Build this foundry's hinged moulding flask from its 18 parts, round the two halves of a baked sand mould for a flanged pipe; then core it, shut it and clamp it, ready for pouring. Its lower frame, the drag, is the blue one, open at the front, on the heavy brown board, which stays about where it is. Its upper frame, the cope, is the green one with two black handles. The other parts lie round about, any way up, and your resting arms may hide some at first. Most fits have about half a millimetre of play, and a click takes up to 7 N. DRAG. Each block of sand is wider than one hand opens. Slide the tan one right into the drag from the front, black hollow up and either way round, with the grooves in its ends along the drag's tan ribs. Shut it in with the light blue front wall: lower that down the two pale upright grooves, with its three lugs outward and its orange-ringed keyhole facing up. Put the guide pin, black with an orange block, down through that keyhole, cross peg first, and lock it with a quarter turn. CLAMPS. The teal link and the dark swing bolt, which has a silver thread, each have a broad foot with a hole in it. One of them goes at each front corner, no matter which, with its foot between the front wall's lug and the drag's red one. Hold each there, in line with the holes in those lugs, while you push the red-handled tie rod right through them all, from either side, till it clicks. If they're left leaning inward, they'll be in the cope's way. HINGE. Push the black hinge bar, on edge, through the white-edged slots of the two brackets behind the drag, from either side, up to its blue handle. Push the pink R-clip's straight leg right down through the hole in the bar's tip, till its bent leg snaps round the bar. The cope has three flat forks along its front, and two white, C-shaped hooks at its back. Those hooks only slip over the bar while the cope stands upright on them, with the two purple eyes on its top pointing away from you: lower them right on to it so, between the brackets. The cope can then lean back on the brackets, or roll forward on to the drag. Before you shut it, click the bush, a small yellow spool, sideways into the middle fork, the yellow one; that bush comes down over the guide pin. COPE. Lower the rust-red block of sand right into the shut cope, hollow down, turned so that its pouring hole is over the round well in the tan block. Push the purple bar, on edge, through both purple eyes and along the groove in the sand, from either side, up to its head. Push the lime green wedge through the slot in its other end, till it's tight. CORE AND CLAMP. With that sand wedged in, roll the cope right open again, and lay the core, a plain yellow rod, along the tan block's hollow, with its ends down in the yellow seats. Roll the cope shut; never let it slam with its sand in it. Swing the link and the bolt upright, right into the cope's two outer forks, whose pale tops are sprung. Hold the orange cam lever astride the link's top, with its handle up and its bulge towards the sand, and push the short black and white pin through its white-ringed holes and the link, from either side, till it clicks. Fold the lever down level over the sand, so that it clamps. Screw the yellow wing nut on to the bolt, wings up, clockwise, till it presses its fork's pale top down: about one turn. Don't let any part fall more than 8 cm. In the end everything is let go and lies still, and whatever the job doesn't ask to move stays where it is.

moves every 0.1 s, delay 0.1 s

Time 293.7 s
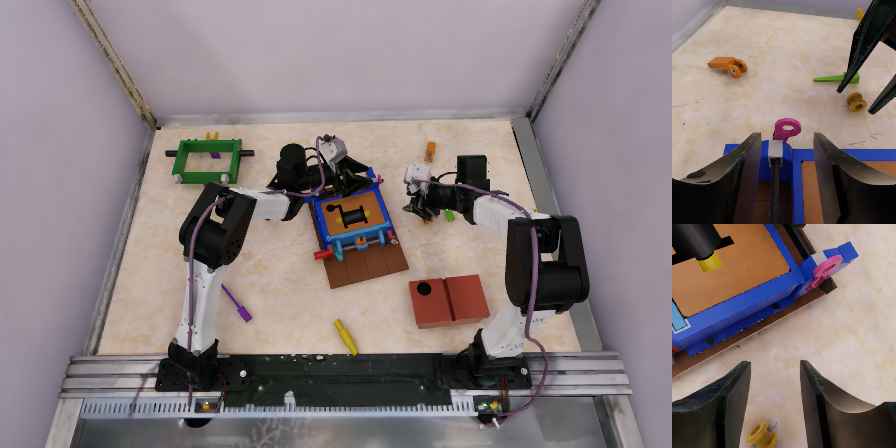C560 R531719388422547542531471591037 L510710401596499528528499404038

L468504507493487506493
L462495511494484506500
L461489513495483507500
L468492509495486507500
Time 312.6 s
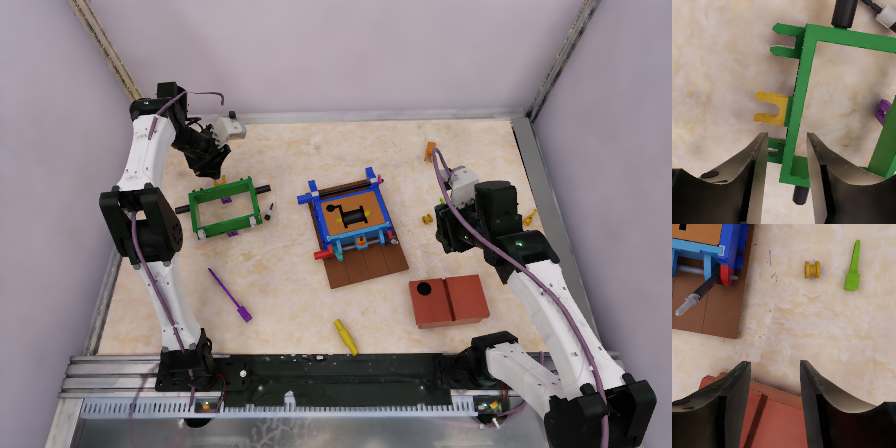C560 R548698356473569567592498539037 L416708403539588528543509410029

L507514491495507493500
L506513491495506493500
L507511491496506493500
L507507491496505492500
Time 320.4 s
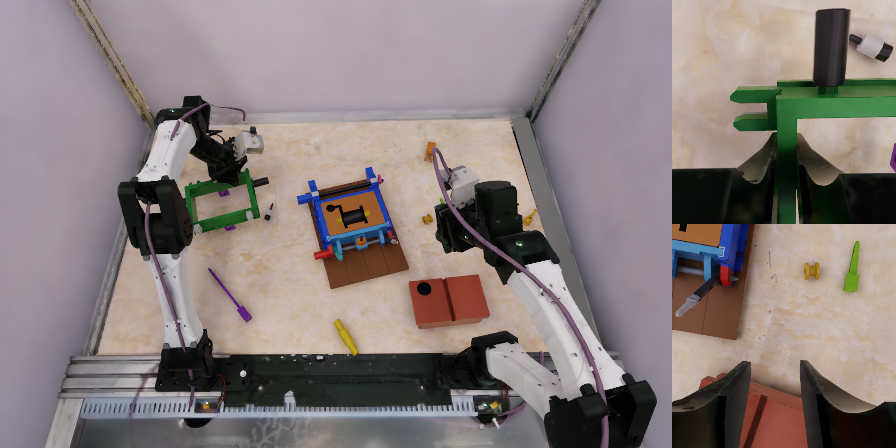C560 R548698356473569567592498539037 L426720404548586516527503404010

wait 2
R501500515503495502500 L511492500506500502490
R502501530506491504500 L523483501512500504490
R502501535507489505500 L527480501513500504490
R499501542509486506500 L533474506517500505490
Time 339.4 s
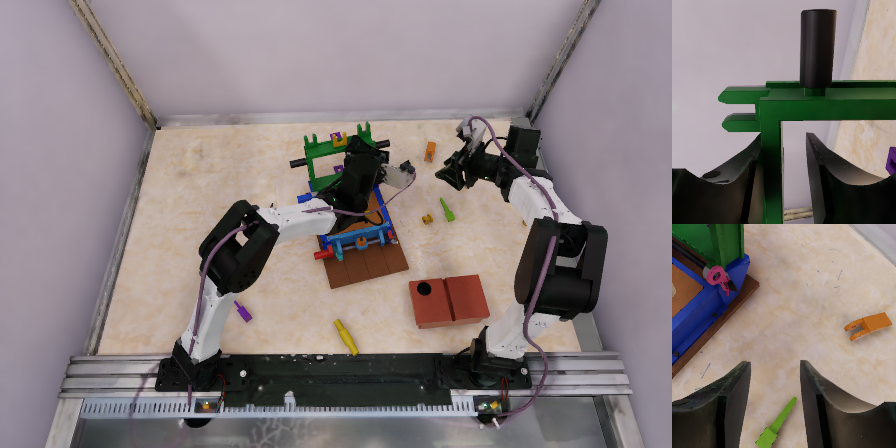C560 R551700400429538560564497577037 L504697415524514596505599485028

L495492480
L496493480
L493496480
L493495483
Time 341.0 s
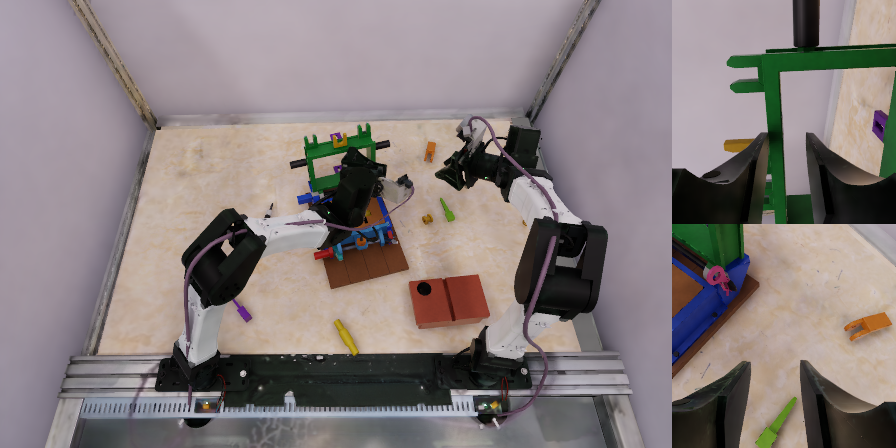C560 R551700400429538560564497577037 L502696404525516596502599483028

L499495499
L499497500
hold
hold
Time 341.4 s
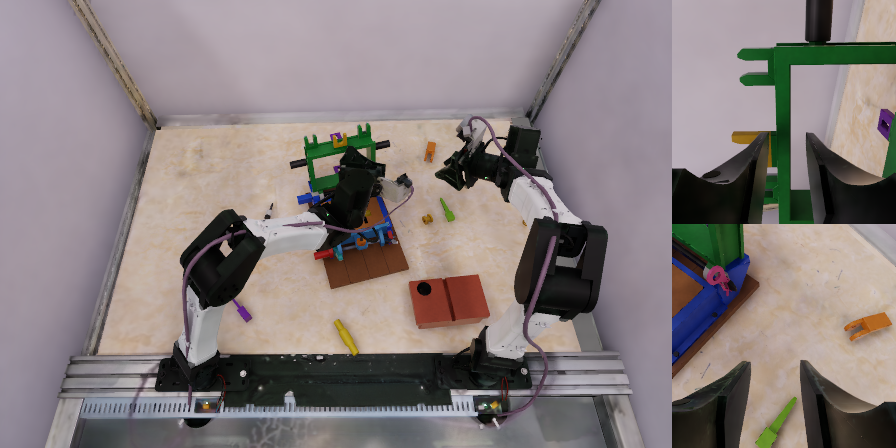C560 R551700400429538560564497577037 L501694404524513596505599486028

hold
hold
R499510493496506497500 L489499493494501498500
R498521486492511494500 L479496487489502496500
R497530480489516492500 L469494479483504493500
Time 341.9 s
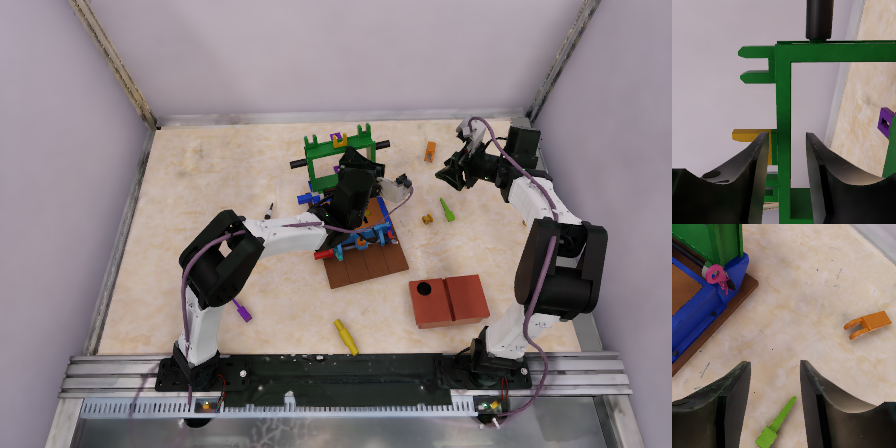C560 R551701399431539561565497576037 L500694403524514596505599485028

R497531480487518491500 L465493475480505490500
R500522489491515493500 L472503482482504492500
R503523490491516493500 L472516481478504493500
R504526488490518493500 L474528478475506494500
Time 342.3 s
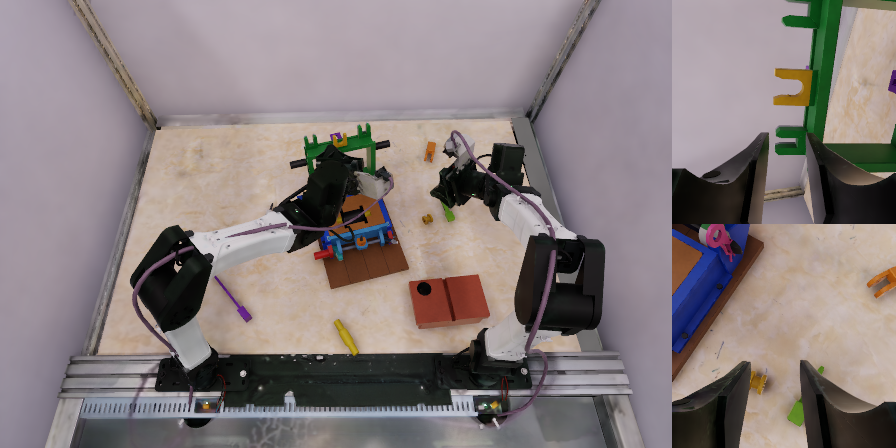C560 R550710392442551564574499568037 L490683396529519594516596476028

R502522489491515494500 L479535480476506497500
R501523488490516493500 L474529477476506495500
R503524488490517492500 L473524474475506493500
R503522488492515494500 L478526477478505495500
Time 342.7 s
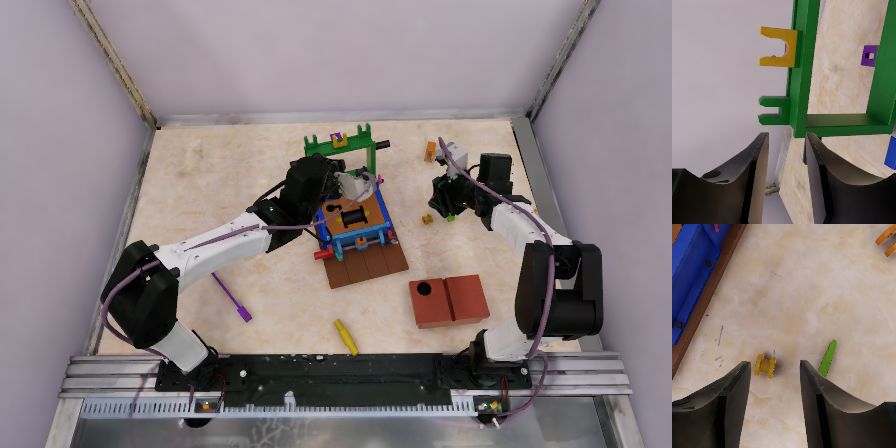C560 R549717389454560565581500558037 L482685390534531588521589460028

R502525485491516493500 L475526475476505494500
R503525485490518492500 L475528472475506493500
R503519490493516494500 L479532475477506496500
R503512494495512496500 L475533472475506495500
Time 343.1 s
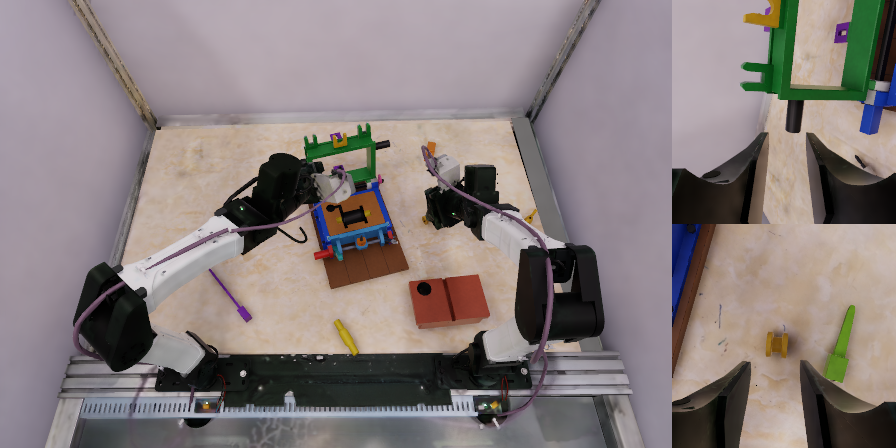C560 R549724383466570563587499549037 L473685384540541582526581447028

R506505499498509498500 L476532470474507493500
R505501501500506499500 L481532474476507494500
R503501501500504499500 L477533471475507493500
R501501501500503499500 L478534467474508492500
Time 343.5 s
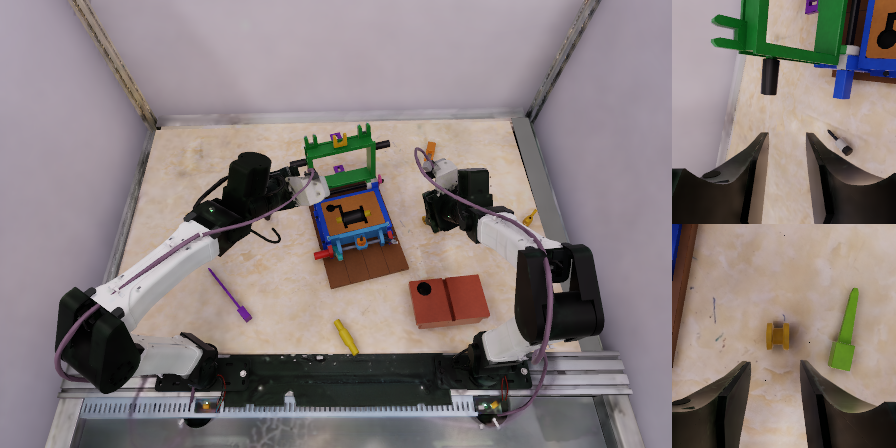C560 R549726382472572563590498543037 L464687378546549574530570435028

L482534470476507494500
L480534467475507493500
L481534465474509491500
L483534468476508492500
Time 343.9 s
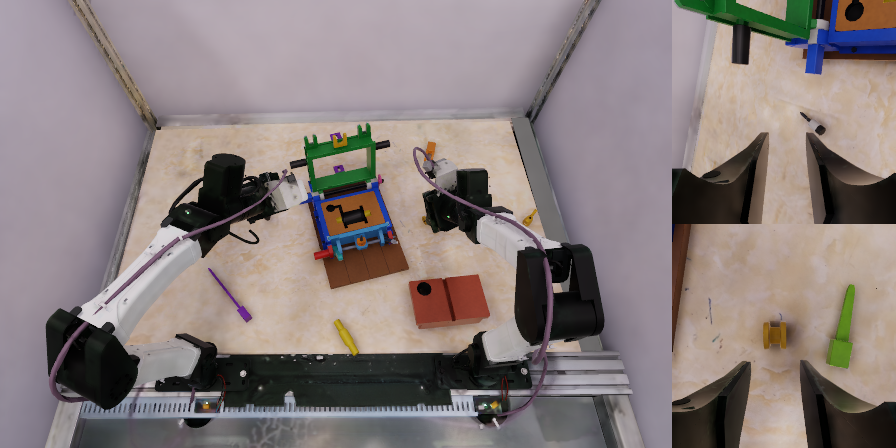C560 R550727383474572564591497541037 L456691373552556565532558425028

L479535466475508492500
L483535463475510491500
L486532465476510491500
L482534464476510490500
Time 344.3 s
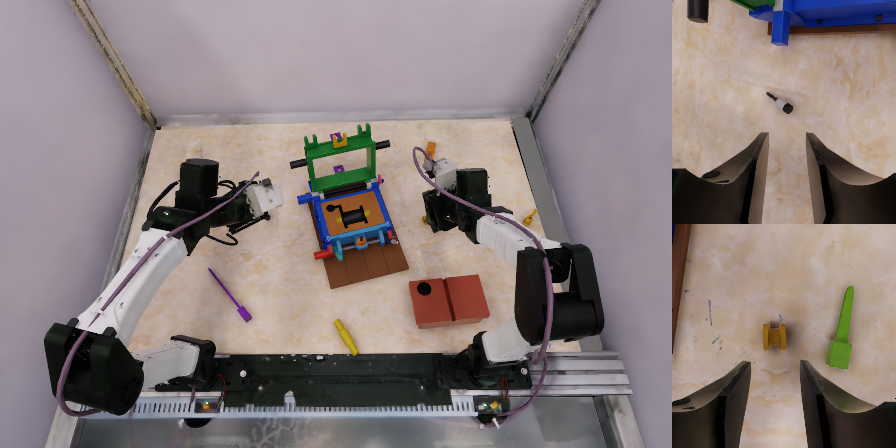C560 R550726383474572564591497540037 L447697367557561555534543416028

L486533463476511489500
L486534463476511489500
L495529469479509491500
L499526470481509491500
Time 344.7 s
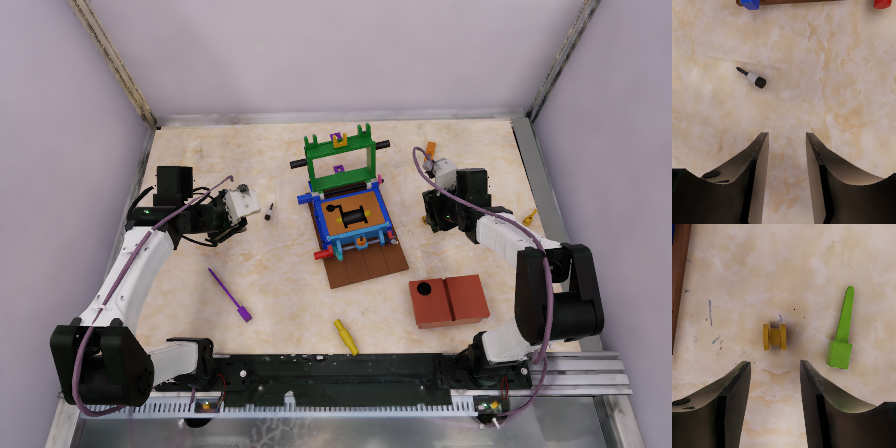C560 R550726383474572564591497540037 L437703361562565543533528410028

L501522472483509490500
L498522474483507490500
L498522476483506491500
L501518477484506491500
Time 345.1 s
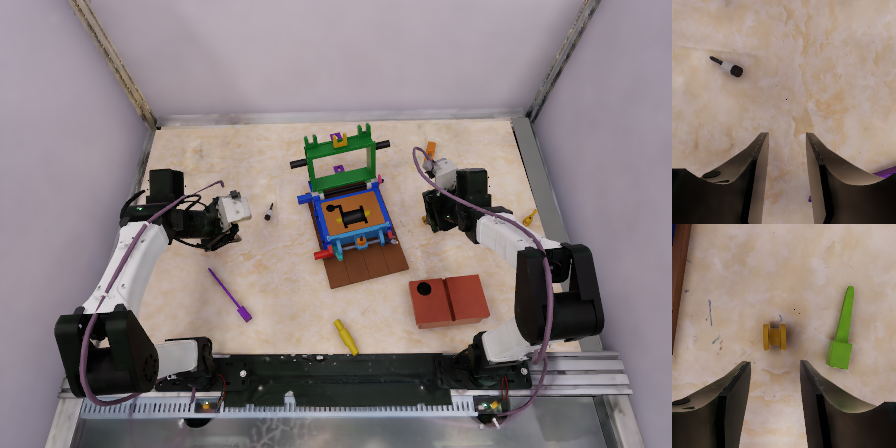C560 R550726383474572564591497540037 L435706358565566537531522407028

L503515478485505491500
L503513479486504490500
L503512480486503490500
L503511481486503490500
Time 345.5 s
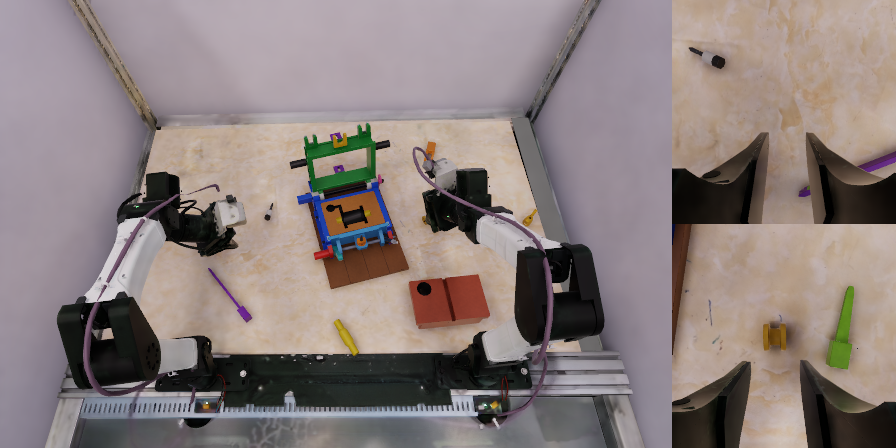C560 R550726383474572564591497540037 L433709355567567532528517406028

L505510482487503491500
L507508484488503491500
L508505486490502491500
L508504487490502491500
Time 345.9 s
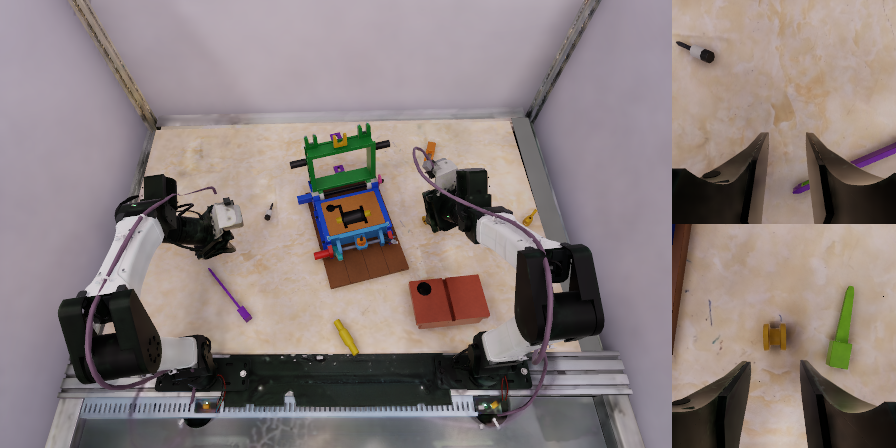C560 R550726383474572564591497540037 L432711354568567529527514405028

L508504487490501491500
L508504487489501491500
L508503488490501492500
L506500491493500494500
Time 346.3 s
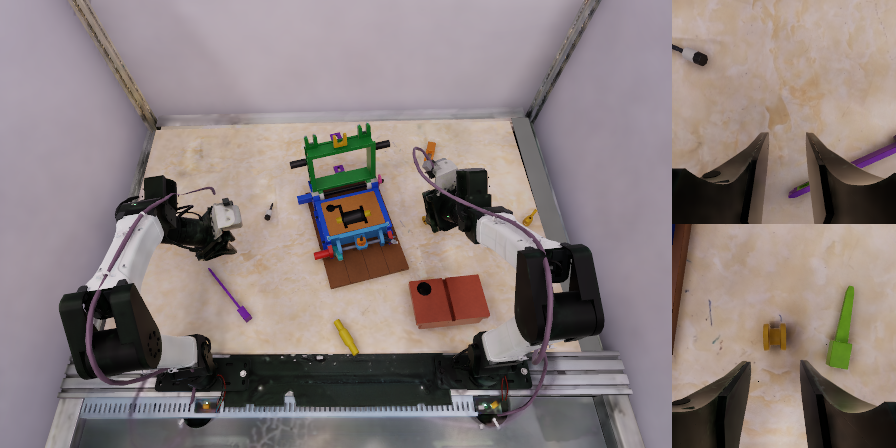C560 R550727383474572564591497540037 L432712353570566526527509404028

L504497495497500497500
L502496498
L500497500
L500497501
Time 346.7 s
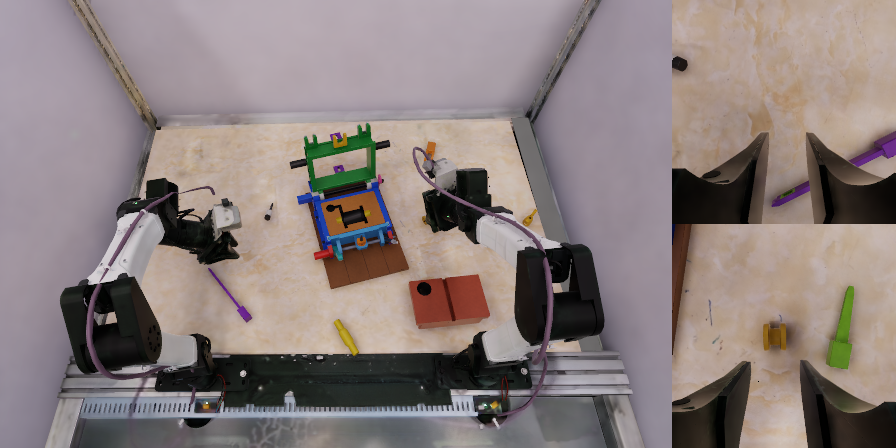C560 R550727383474572564591497540037 L434713351573564522527503404028

L499498502
L499498503
L499498503
L499498503
L499498502
L499499502
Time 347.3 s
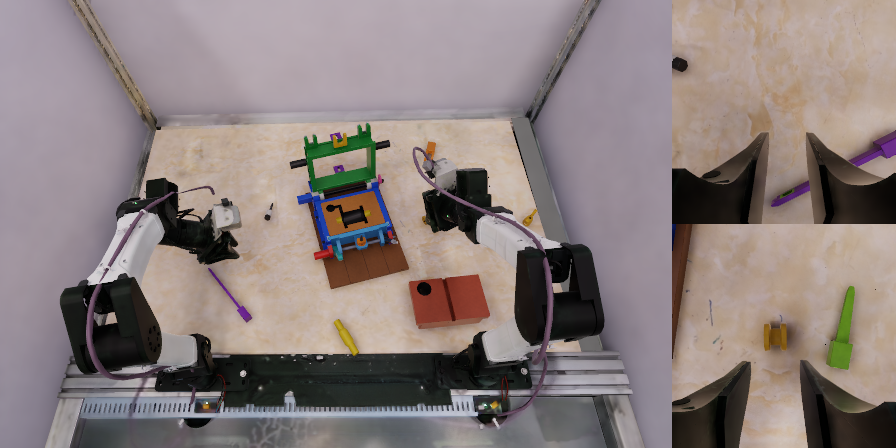C560 R550726383474572564591497540037 L434712351573564523527503404028

hold
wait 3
R498508503
R497514507500499499500
R495519509
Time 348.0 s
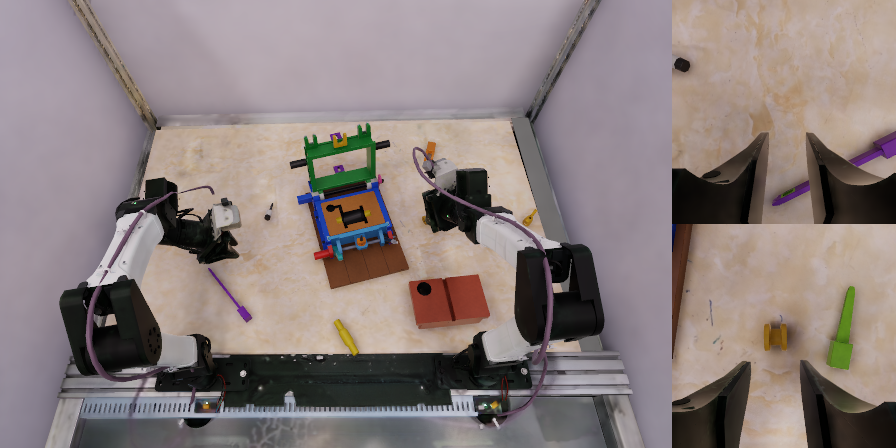C560 R549727383474572564591497541037 L434712351573564523527504404028

R496519509501499498500
R498515509
R499510510503500499500
R500508511503500499500
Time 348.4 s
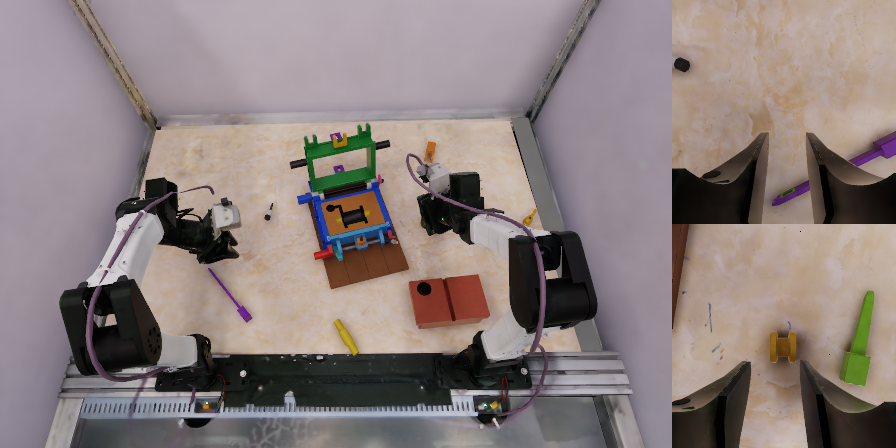C560 R547732384473573563591498542037 L434712351573564523527504404028

R501508509
R501508508
R500509507
R500510507
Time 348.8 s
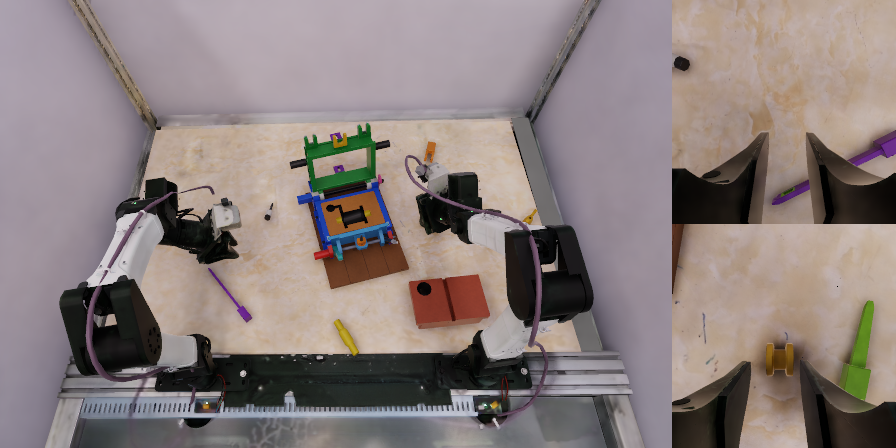C560 R547734386472572564591497542037 L434712351573564523527504404028

R500508506
R501505505
R502503504
R502502504
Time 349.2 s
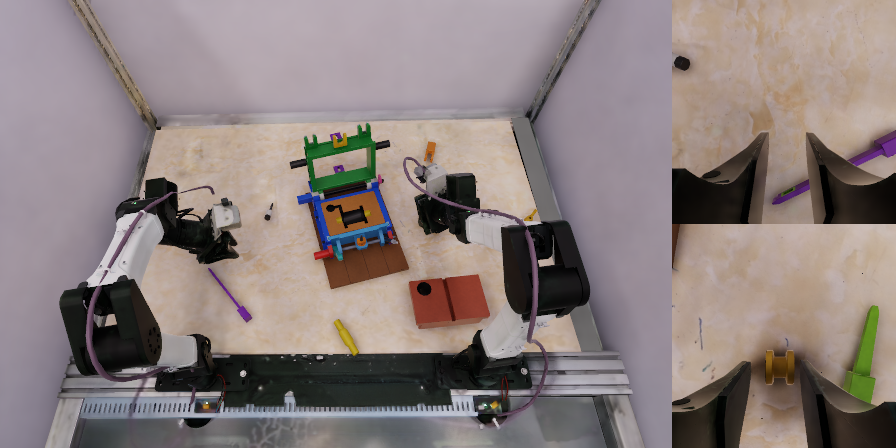C560 R547736387472572564590497543037 L433712351573564523527504404028

R502502503
R502503503
R502503502
R502502502
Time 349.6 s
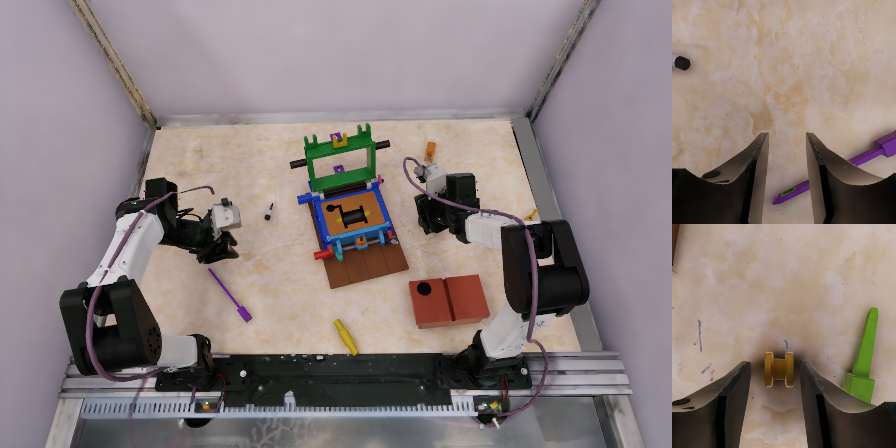C560 R547736387472572564590497543037 L433712351573564523527504404028

R502500502
R502499502
hold
hold
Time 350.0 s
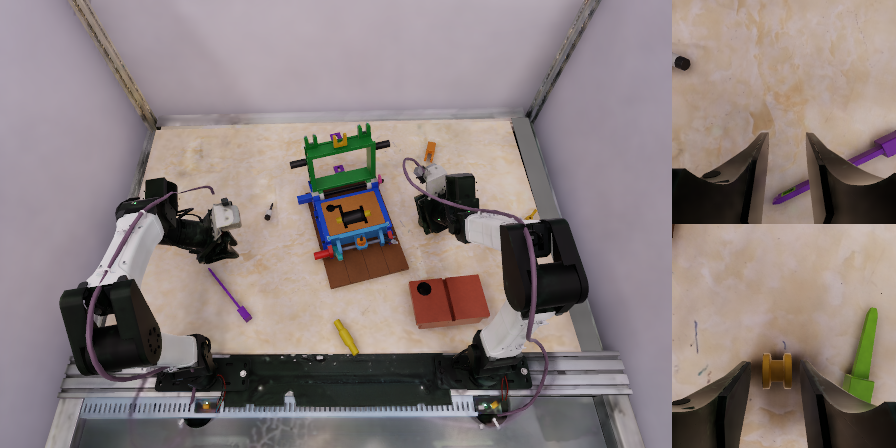C560 R547737387473572564590496542037 L433712351573564523527504404028

R500499501500500499463
R500499501500500500463
R500499501500500500476
R499499500500500500481
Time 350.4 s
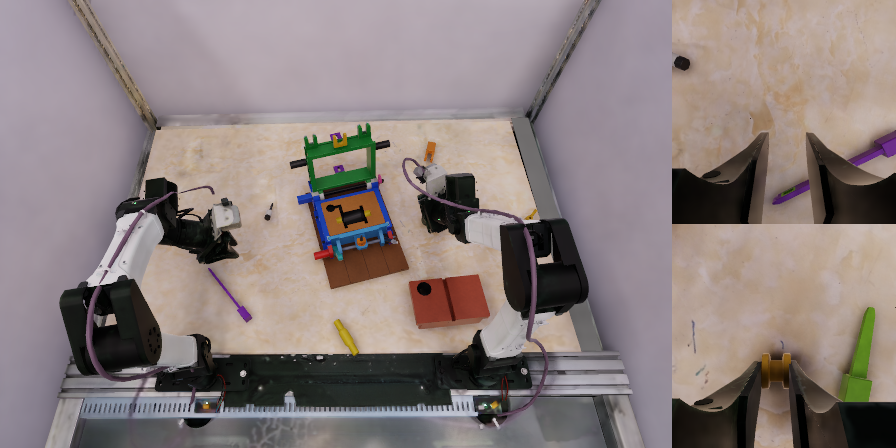C560 R547737387474572564591496542019 L433712351573564523527504404028

R499499500500500500481
R499499500500500500481
R499493500
R499486500
R499475500
R500465500
R500466501
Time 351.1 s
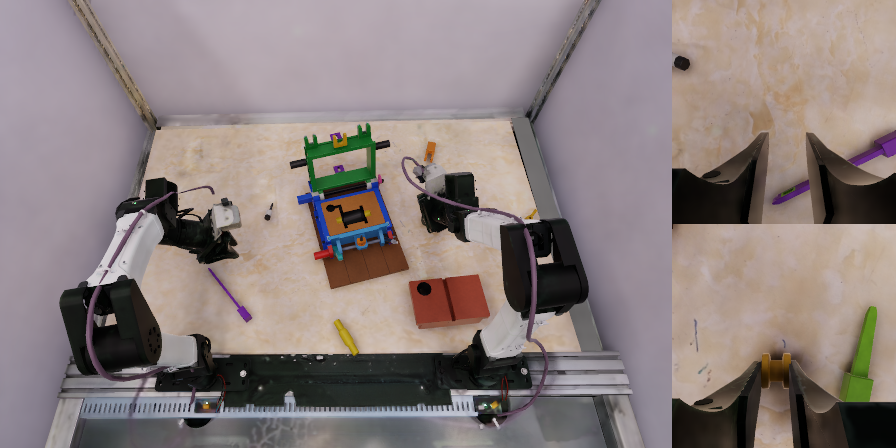C560 R547736387474573563590496543020 L433712351573564523527504404028

R500473500
R501486497
R501494495
R501494496
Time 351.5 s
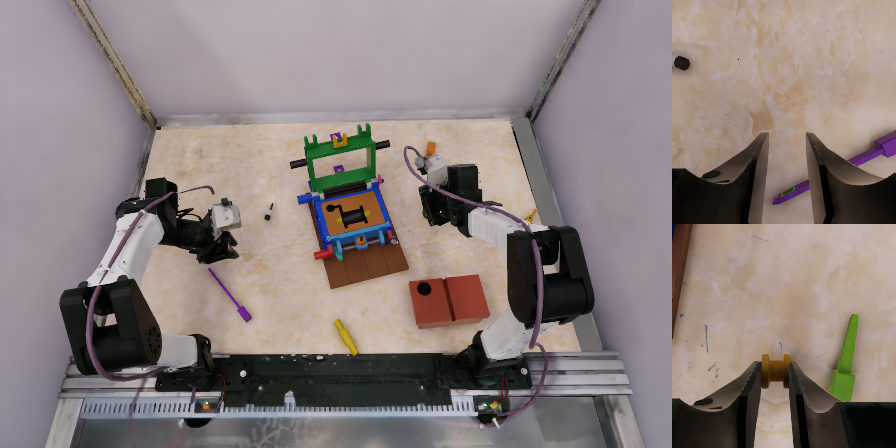C560 R547730388474572564590496542020 L433712351573564523527504404028

R501493498
R500492500
R500492501
R500493502
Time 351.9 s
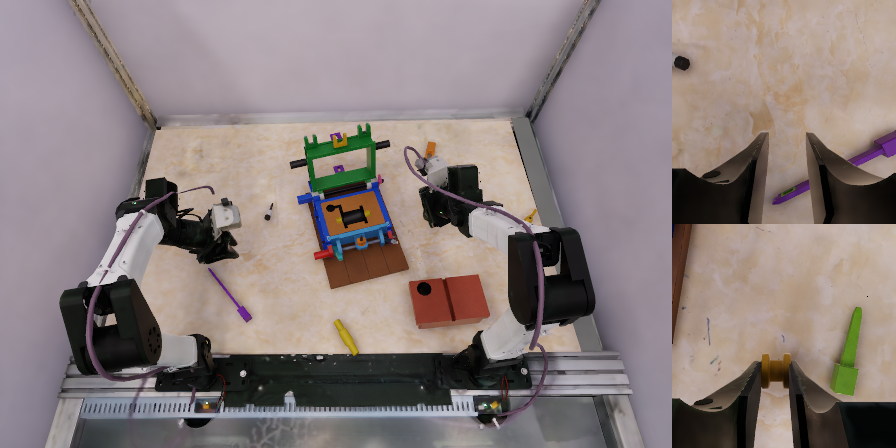C560 R547729387474573563590496543020 L433712351573564523527504404028

R500496502
hold
hold
hold
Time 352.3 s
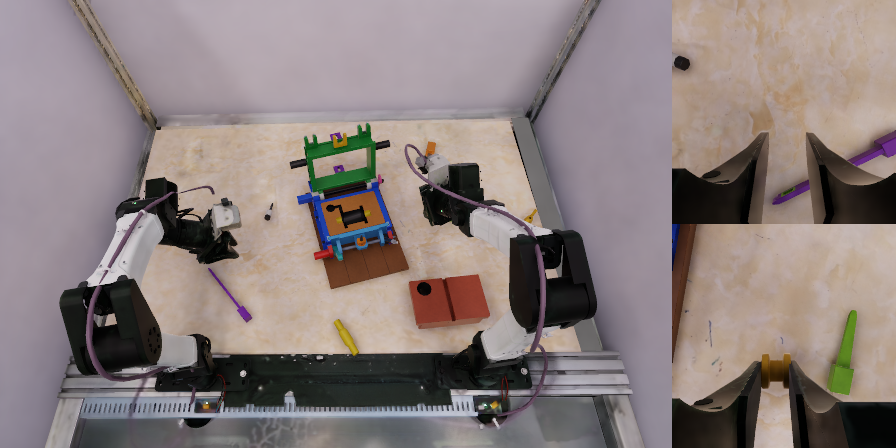C560 R547728387474572564590495542020 L433712351573564523527504404028

hold
L505489518497500497512
L510477535495499494512
L514472545493499492509
L518474540492498490500
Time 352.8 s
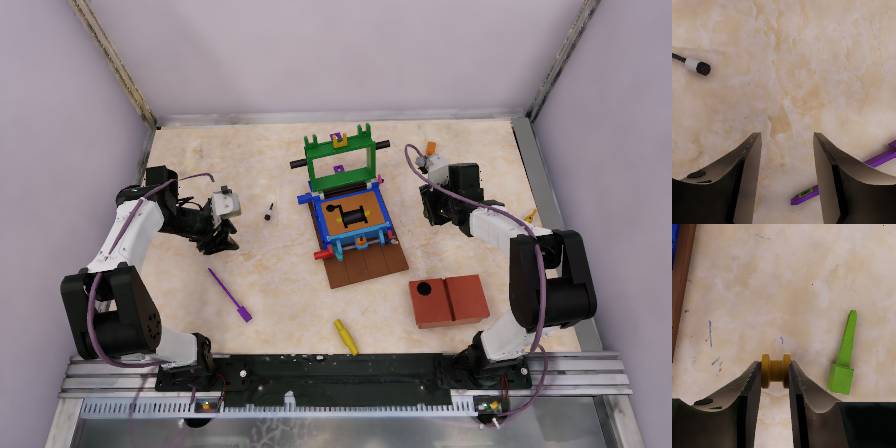C560 R547728387474572564590495542020 L433708359573564523527504404039

L519477529490498489500
L521479526488498489500
L523479528488498488500
L524481527488498488500
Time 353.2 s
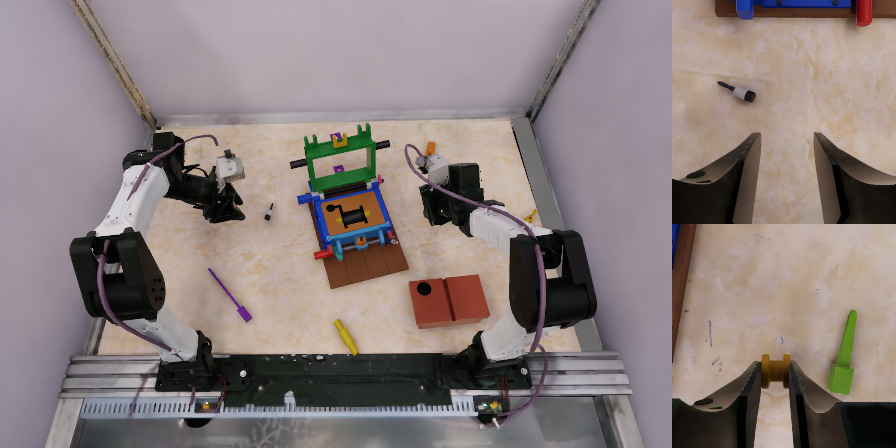C560 R547728387474572564590495542020 L437702374576561522528499404040

L526483527487498488500
L527484527486498488500
L528485527486499488500
L531488525485499487500
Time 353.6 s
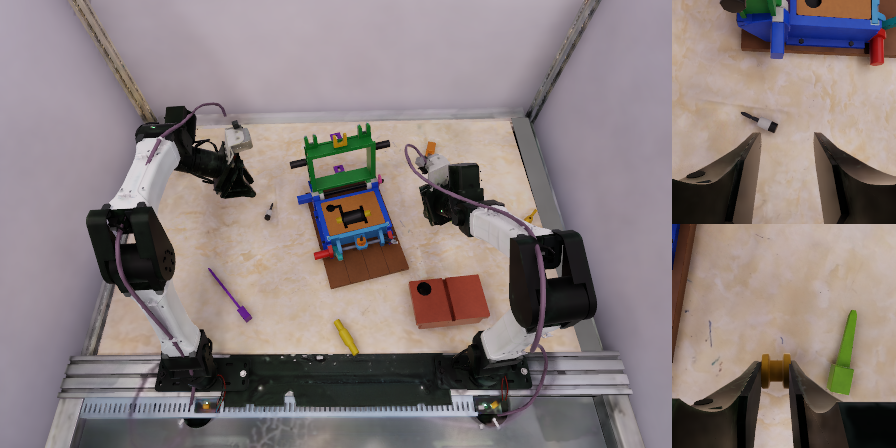C560 R547728387474572564590495542020 L444698388581556518529489405040

L530491521485499487500
L529493517485499488500
L525493512487500489500
L522493508488500491500
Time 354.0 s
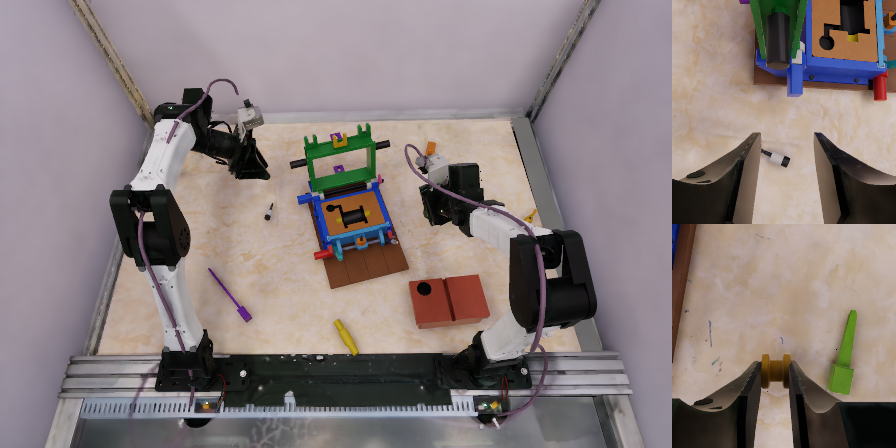C560 R547728387474572564590495542020 L450697397584552514528480406040

L519494504489500492500
L517495501490500492500
L515496499491500493500
L513496498492500493500
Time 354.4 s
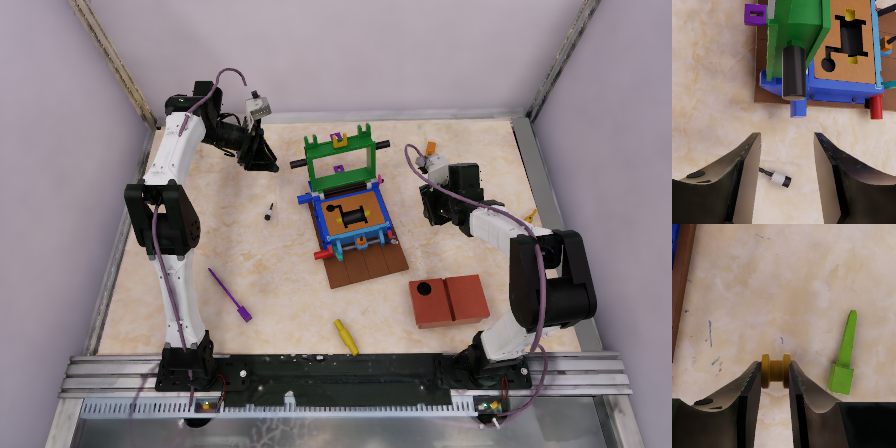C560 R547728387474572564590495542020 L455697401586549511527473408040

L512495499493501494500
L512495499493501494500
L513496500494501494500
L511497497493501494500
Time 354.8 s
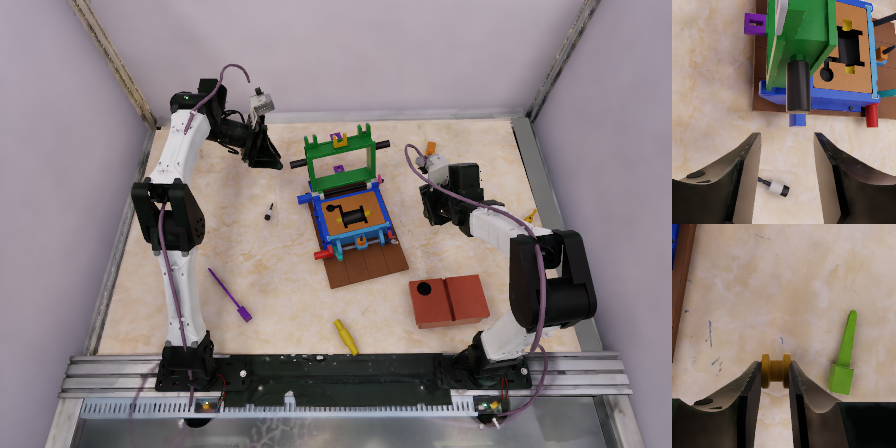C560 R547728387474572564590495542020 L457697403588547510527469409040

L508496495494501495500
L506495495495501495500
L505495493496500496500
L505495494496500496500
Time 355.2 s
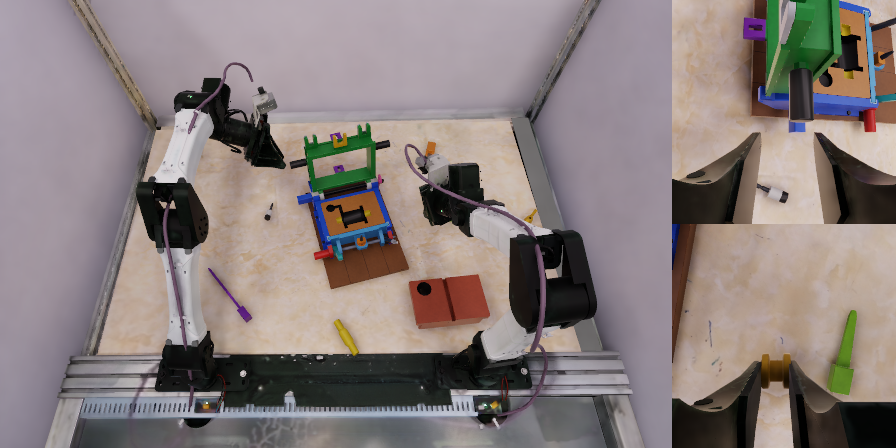C560 R547728387474572564590495542020 L458697404588547508526467410040

L504496494497500496500
L504496494497501496500
L503497494498501497500
L502497496
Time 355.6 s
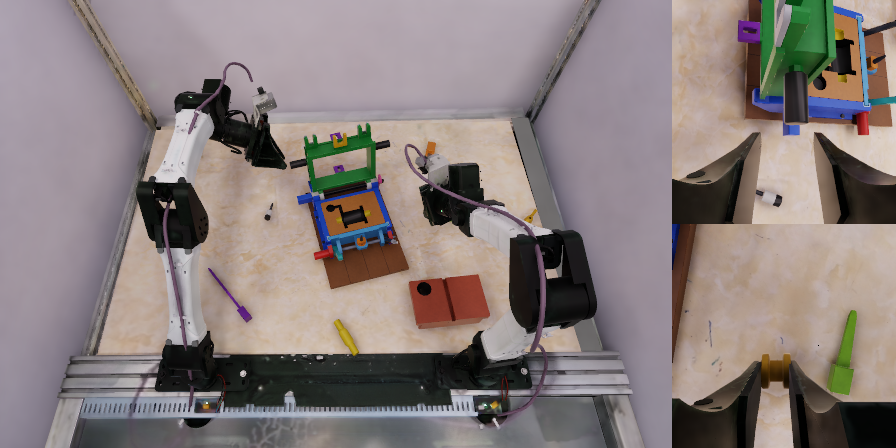C560 R547728387474572564590495542020 L459697403589544507526463411040

L501498497
L500499498
L500497499
L499496500
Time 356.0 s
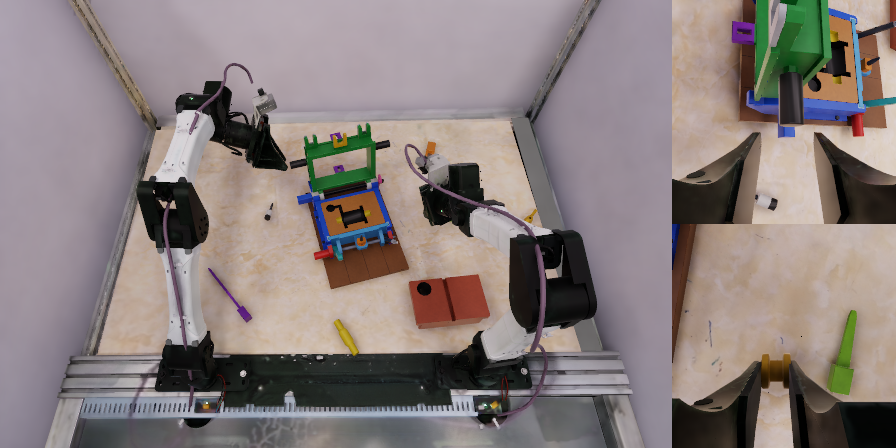C560 R547728387474572564590495542020 L460697402590543506525461411040

L500496500
L499496500
L500496500
L500496500
L500496500
L499497500
L499498500
hold
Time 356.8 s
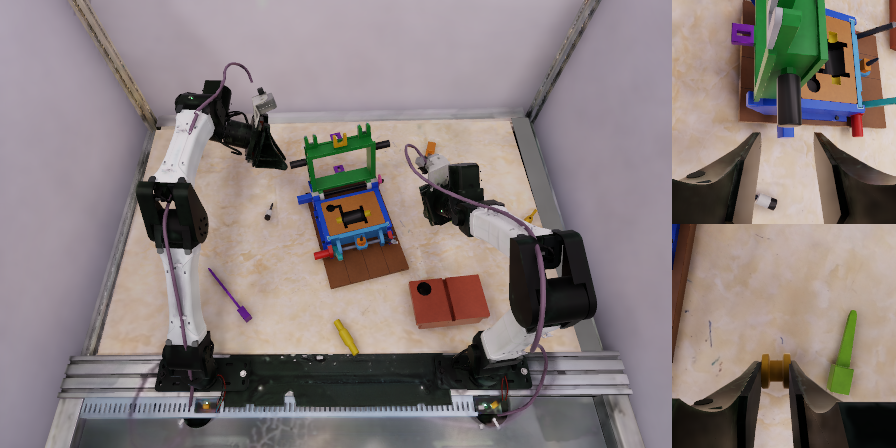C560 R547728387474572564590495542020 L460696402590543506525462411040

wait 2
L507504501
L513507501
L514508501
L515507504
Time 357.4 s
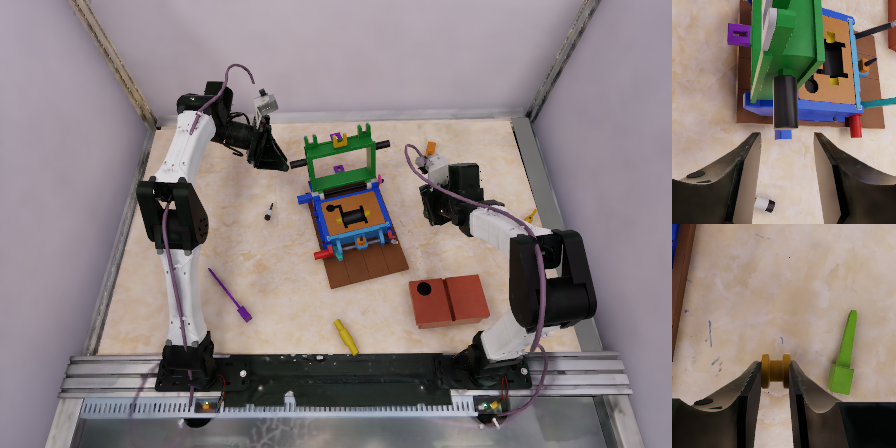C560 R547728387474572564590495542020 L462698401590543505523461411040

L513506507
L510506507
L508506507501498501500
L505504507501498502500
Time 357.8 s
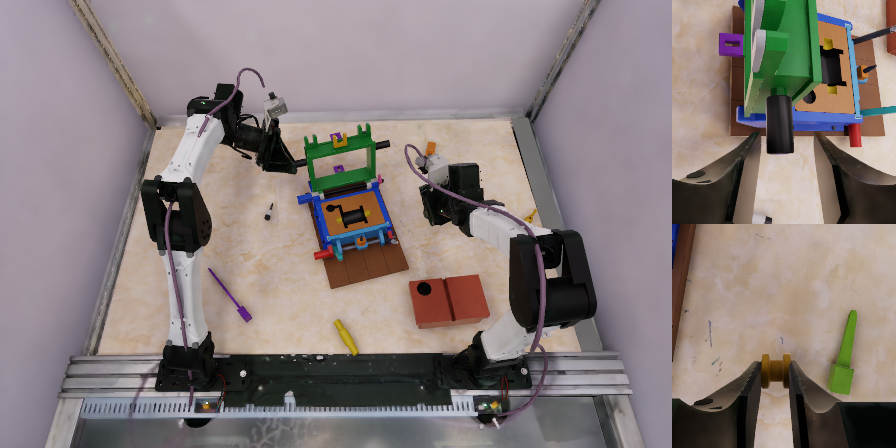C560 R547728387474572564590495542020 L466699401590542504523461411040

L506504507502498502500
L506506507501498502500
L507507507501498502500
L505506507501498502500
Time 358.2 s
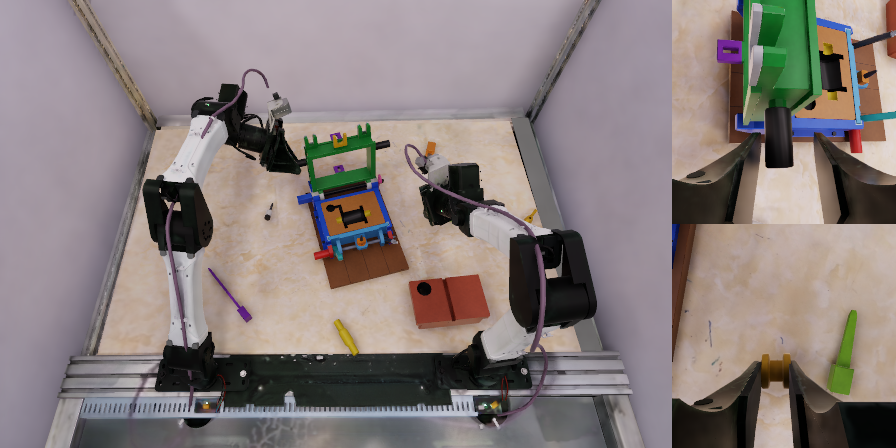C560 R547728387474572564590495542020 L468699401591542504522461411040

L502507506501497502500
L499506506501497502500
L498505506501497503478
L498502508502498503478
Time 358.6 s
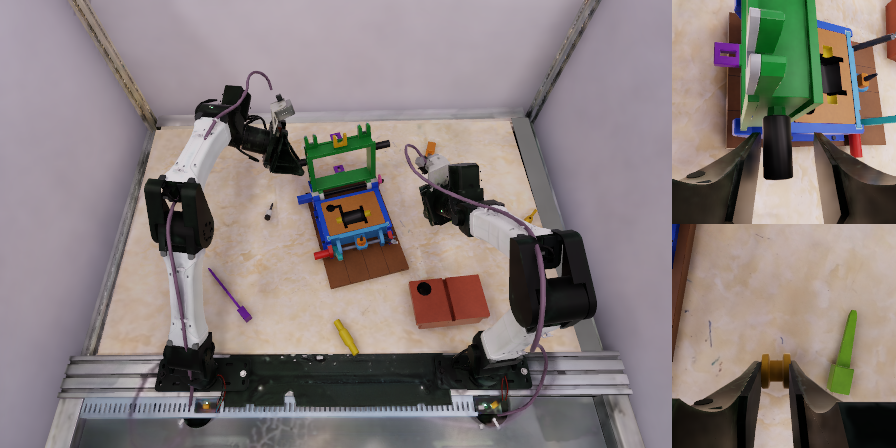C560 R547728387474572564590495542020 L469700401591542504522461411037

L498502507502498503484
L498501506
L499501504
L499500503
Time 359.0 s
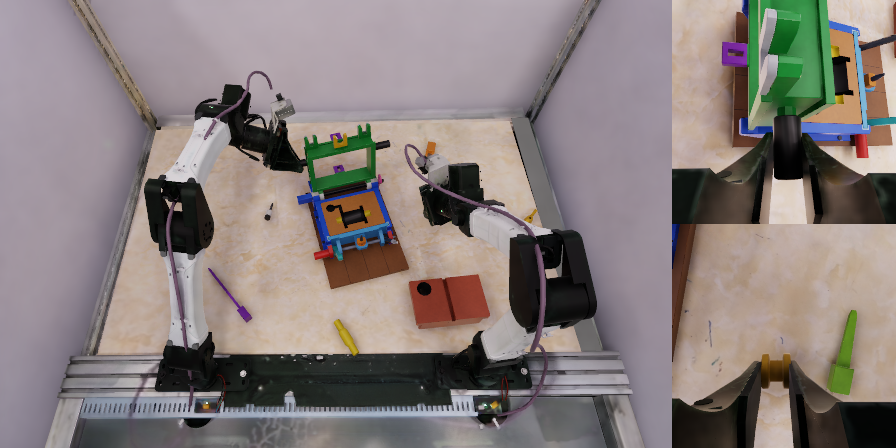C560 R547728387474572564590495542020 L469701402590543506524462410020

hold
hold
hold
hold
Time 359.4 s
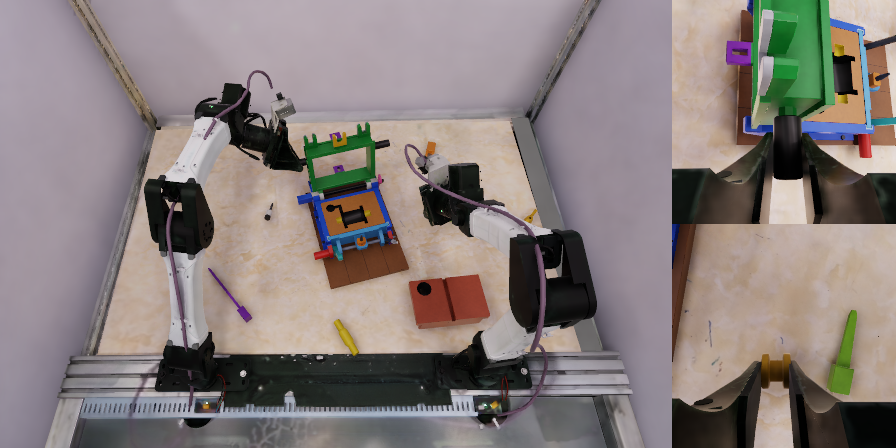C560 R547728387474572564590495542020 L469701402589545507525463410019

hold
L501499494505500500500
L502497488511500502500
L503497483516500503500
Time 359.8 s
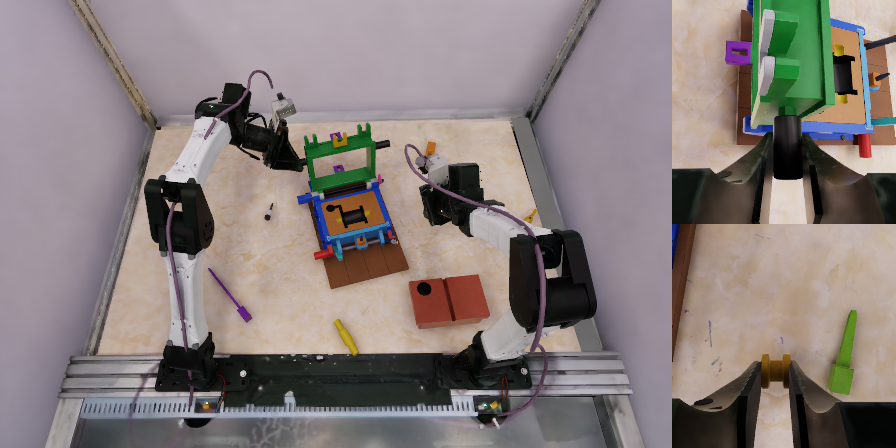C560 R547728387474572564590495542020 L469701402589545507525464410019

L505492484521500504500
L507492487524501504500
L507497490524500505500
L505503492522500505500
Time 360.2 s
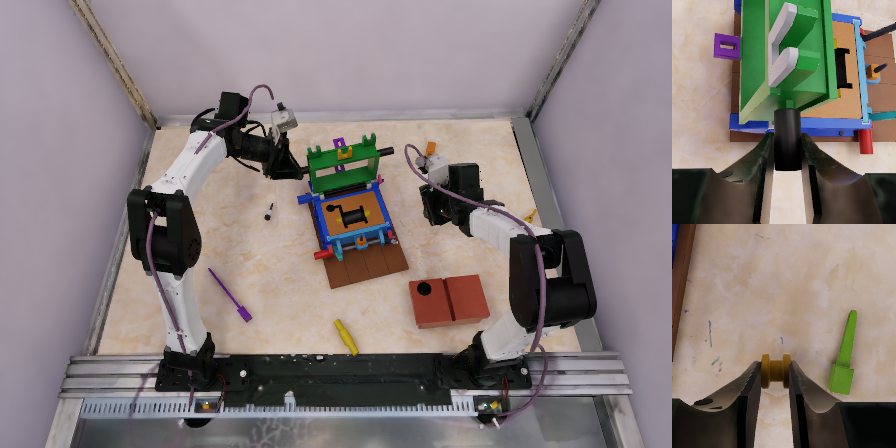C560 R547728387474572564590495542020 L470698394588546514526479406019

L504506495520499505500
L503506498518499504500
L501505502514499503500
L501506502513499503500
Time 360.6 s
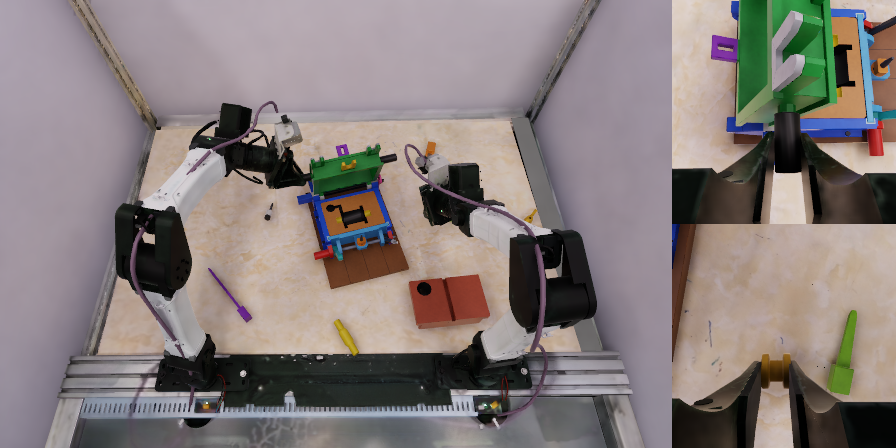C560 R547728387474572564590495542020 L472698390586547521526495404019

L500507500513499503500
L500509496513500504500
L502508494514500504500
L501505499512500503500
